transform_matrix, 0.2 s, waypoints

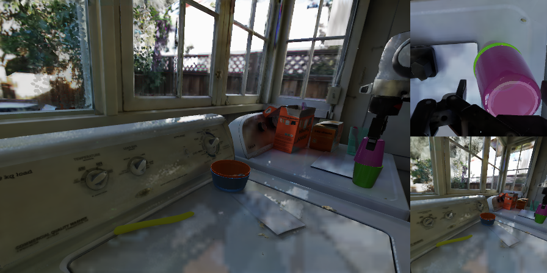R 525 -137 136, 1 -1 -100, -14 99 -1, 85. Camera 346 690 306, 77 -58 -26, -58 -81 7
matrix: -0.989 -0.145 0.011 0.525 -0.145 0.989 -0.006 -0.137 -0.010 -0.008 -1.000 0.136; gripper: 0.085

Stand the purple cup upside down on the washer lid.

matrix: -0.989 -0.143 0.022 0.524 -0.143 0.990 0.003 -0.133 -0.023 0.000 -1.000 0.132
